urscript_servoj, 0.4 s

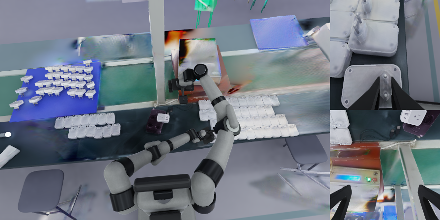R joints -75 31 -40 -68 -36 -68 -78, 562 -131 366, 34 1 -94, -1 100 0, 90. L joints -26 -29 -65 -44 5 28 -23, 389 -353 37, 8 -71 -70, -100 -10 -1, 14. Camera -138 -11 1255, 54 -2 -84, -7 -100 -2
servoj([-1.3141, 0.5463, -0.7003, -1.1948, -0.6222, -1.1921, -1.3595]) # right
rq_move(0) # right
servoj([-0.4610, -0.5136, -1.1292, -0.7643, 0.0915, 0.4853, -0.4055]) # left
rq_move(216) # left

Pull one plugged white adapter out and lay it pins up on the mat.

rq_move(1) # right
servoj([-0.4605, -0.5136, -1.1292, -0.7643, 0.0899, 0.4842, -0.4055]) # left
rq_move(148) # left
